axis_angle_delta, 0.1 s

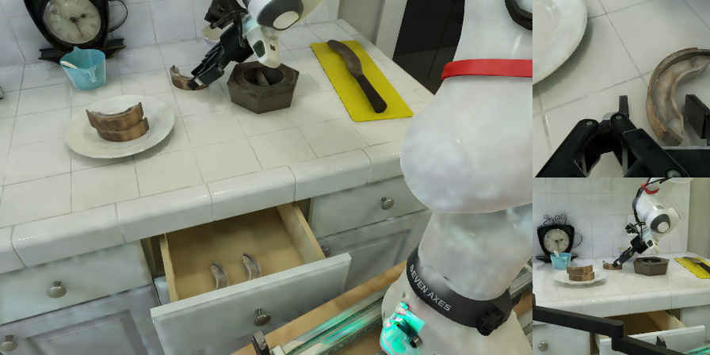R 668 86 238, 40 65 -64, 84 -54 -3, 55. Camera -130 374 714, 62 -38 -69, -51 -86 1

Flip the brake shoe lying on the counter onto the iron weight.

position: 0.9 0.1 -0.5; rotation: -0.79 -0.04 -0.61 1.4; gripper: 5.5
